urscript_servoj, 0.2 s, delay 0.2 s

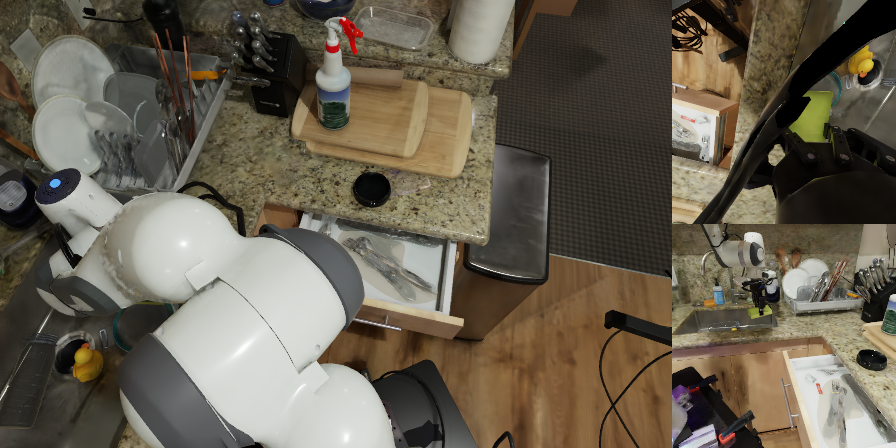R joints -6 19 31 -119 -14 134 51, 533 229 226, -1 -1 -100, 33 94 -2, 57. Camera 48 -5 1073, 47 -18 -87, -38 -92 -1
servoj([-0.1089, 0.3230, 0.5359, -2.0746, -0.2436, 2.3349, 0.8928])
rq_move(89)

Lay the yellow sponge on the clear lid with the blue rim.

servoj([0.0769, 0.6640, 0.4714, -1.8848, -0.4487, 2.4469, 0.9076])
rq_move(204)
